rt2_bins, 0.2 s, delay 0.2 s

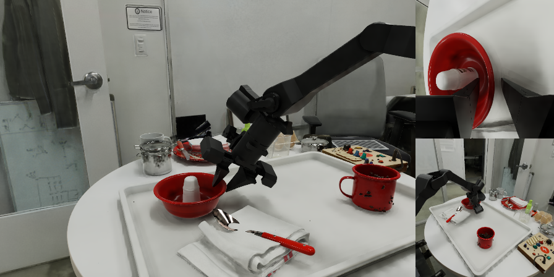R 553 172 53, 43 38 -82, -18 -85 -50, 31. Camera 47 473 321, 85 -45 -26, -47 -88 -3

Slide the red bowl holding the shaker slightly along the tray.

0 118 119 161 128 128 128 168
